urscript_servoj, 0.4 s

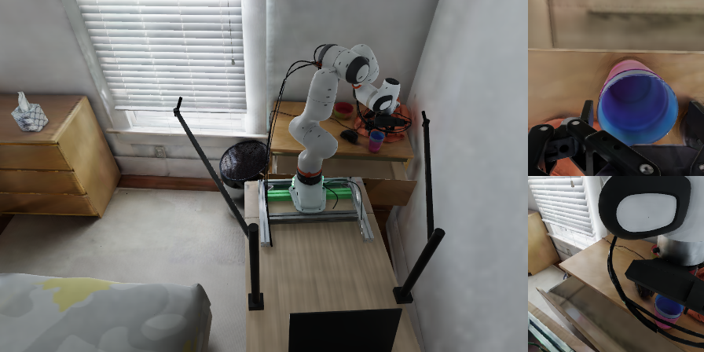R joints -55 9 0 -138 5 150 -53, 296 -416 105, 5 -2 -100, 11 99 -2, 89. Camera -1206 252 1310, 71 -2 -71, -3 -100 0
servoj([-0.9637, 0.1535, 0.0085, -2.4094, 0.0865, 2.6106, -0.9297])
rq_move(0)

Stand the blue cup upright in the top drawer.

servoj([-0.9642, 0.1969, 0.0122, -2.3899, 0.0946, 2.6272, -0.9380])
rq_move(1)
